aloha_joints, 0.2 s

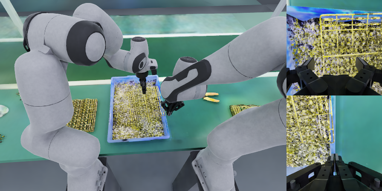R joints 25 -19 8 -171 25 148 -37, 245 -123 112, -12 14 -98, 4 -99 -14, 1. L joints -20 18 -12 -130 -2 146 12, 448 2 95, -5 -7 -100, -100 -5 5, 85. Camera -236 50 858, 63 -4 -77, -7 -100 0
[-0.351, 0.306, -0.205, -2.262, -0.042, 2.551, 0.215, 1.00, 0.445, -0.340, 0.143, -2.992, 0.444, 2.587, -0.644, 0.01]

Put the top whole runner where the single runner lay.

[-0.303, 0.250, -0.205, -2.352, -0.082, 2.597, 0.288, 1.00, 0.490, -0.300, 0.216, -2.971, 0.455, 2.650, -0.554, 0.00]
